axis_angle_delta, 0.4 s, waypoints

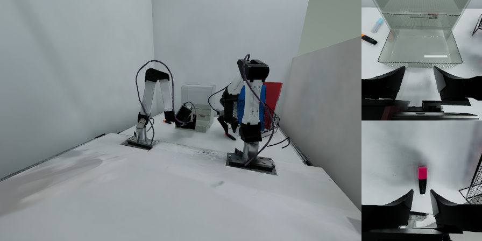R 264 -201 45, 22 -1 -97, 58 -80 14, 47. L 255 84 53, 97 -1 -26, -1 -100 2, 82. Camera -700 -224 399, 89 34 -29, 36 -93 0

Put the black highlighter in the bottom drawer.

right position: 0.8 0.1 -2.0; rotation: 0.59 -0.79 -0.18 2.6; gripper: 4.8
left position: -2.4 3.4 2.0; rotation: 0.41 0.84 -0.35 6.5; gripper: 8.1
